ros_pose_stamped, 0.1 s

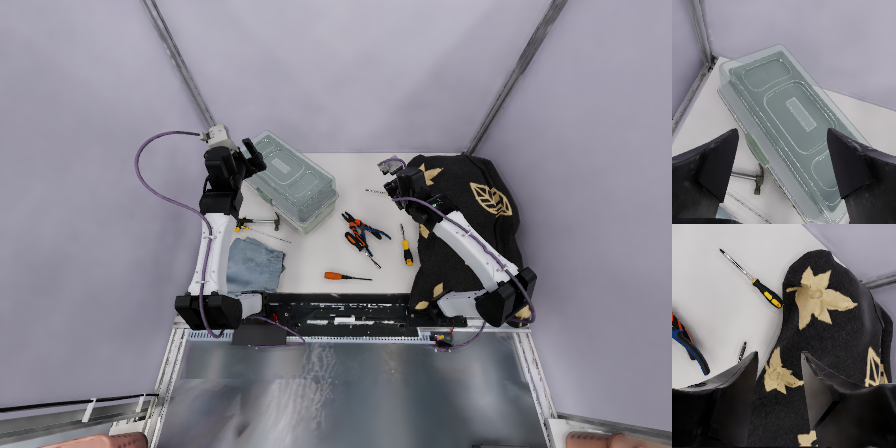R 351 -185 272, 84 2 -55, 34 -80 49, 44. L 397 325 373, 96 12 -24, 19 -95 25, 86. Camera -177 29 982, 49 2 -87, 1 -100 -2
right_pose: {position: {x: 0.3506, y: -0.1850, z: 0.2722}, orientation: {x: 0.833, y: 0.280, z: 0.455, w: 0.143}}
right_gripper: {position: 0.0437}
left_pose: {position: {x: 0.3971, y: 0.3250, z: 0.3731}, orientation: {x: 0.773, y: 0.153, z: 0.614, w: 0.041}}
left_gripper: {position: 0.0856}

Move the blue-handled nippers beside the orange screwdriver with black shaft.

right_pose: {position: {x: 0.3432, y: -0.1607, z: 0.1955}, orientation: {x: 0.840, y: 0.409, z: 0.351, w: 0.064}}
right_gripper: {position: 0.0342}
left_pose: {position: {x: 0.3971, y: 0.3250, z: 0.3732}, orientation: {x: 0.773, y: 0.153, z: 0.614, w: 0.041}}
